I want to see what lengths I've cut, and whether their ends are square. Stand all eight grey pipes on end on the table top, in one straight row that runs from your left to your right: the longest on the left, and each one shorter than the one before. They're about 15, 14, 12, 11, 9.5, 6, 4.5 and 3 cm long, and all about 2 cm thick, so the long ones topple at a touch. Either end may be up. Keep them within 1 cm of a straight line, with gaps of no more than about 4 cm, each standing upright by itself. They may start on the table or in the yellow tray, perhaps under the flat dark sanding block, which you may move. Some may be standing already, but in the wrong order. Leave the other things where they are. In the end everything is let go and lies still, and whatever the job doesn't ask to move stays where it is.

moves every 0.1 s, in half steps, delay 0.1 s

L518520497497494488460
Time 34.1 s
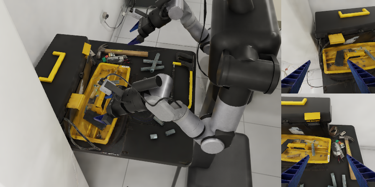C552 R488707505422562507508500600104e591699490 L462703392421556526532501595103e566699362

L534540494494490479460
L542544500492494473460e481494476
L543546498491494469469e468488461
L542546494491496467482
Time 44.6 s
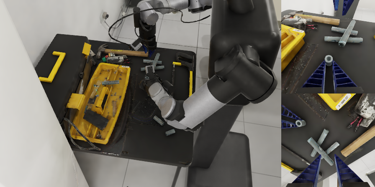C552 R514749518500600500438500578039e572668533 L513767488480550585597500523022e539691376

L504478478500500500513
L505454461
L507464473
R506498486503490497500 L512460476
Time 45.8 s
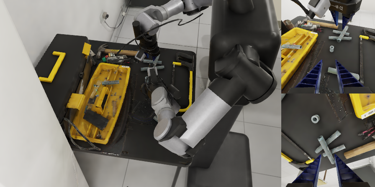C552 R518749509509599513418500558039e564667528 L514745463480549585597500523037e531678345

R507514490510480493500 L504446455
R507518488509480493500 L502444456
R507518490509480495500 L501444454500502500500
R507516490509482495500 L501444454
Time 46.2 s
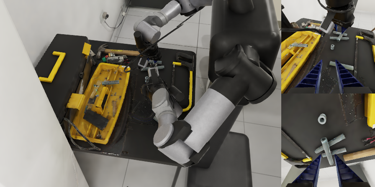C552 R520753507511597522411500545039e559667525 L514734452481550585597500522037e530668334

R507516494509484495500e478492488 L503446453
R505516496507486496500e476486490 L502450458500502500500
R502512499508488498500 L499450454
R503512497506490498500 L503450451
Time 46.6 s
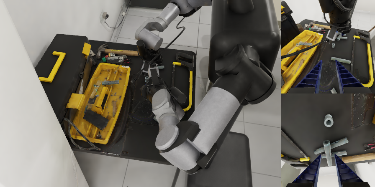C552 R521756505511595529406500535039e555666523 L514724441481550584598500522037e530656325

R503510497504492499500 L504464463
R502506499504494499500 L504468463500500500500
R501506498503494497500e486490494 L505464451
Re484484496 L505464444
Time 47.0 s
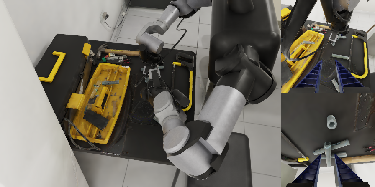C552 R521758505510594532405500531039e554667521 L514717432481551584598500522037e535645317

L507468444
L506474440
L505478438
L507484438
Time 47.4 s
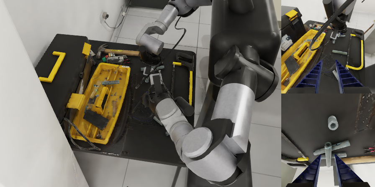C552 R521758505510594533404500529039e552665521 L515711419481550584598500522037e544634310

Re492486502 L509486437
Re490484503 L508492433
R497498503 L505494432
L502498458
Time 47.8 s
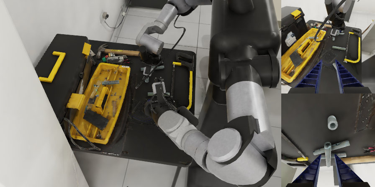C552 R521758505510594533404500529039e551664521 L517708406481550585598500521037e555627305

L503502466498498499500
L506498463
L505500461500498500500
L502500472e503480503
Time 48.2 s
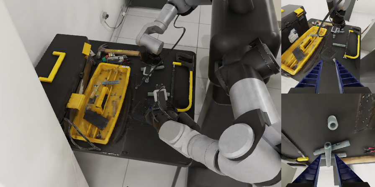C552 R521758505511594533404500529039e551664521 L517708398481550584597500522037e560621305

Re492486502 L502500479e501482504
Re490486503 L505500480
L503500480
L500500485
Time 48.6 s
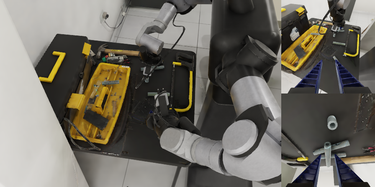C552 R521758505510594533404500529039e550662521 L518707393480550584597500523037e561618305

L501500487
L501498487
L501498487
L501498489
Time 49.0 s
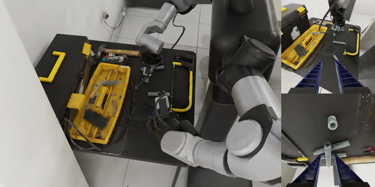C552 R521758505510594533404500529039e550662521 L518707391480550584597500523037e563618305

L500500492
hold
Re494490502
Re494490502
